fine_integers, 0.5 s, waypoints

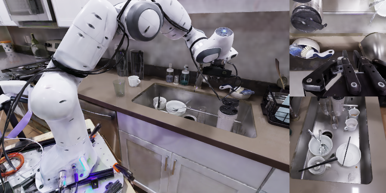R 839 -69 163, 52 24 -82, -40 92 1, 19. Camera -12 -485 486, 51 71 -47, 81 -59 -1
83883,-6877,16270,-5196,24880,1728,1853

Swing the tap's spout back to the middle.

82443,-5206,16007,-5197,24900,1735,1898
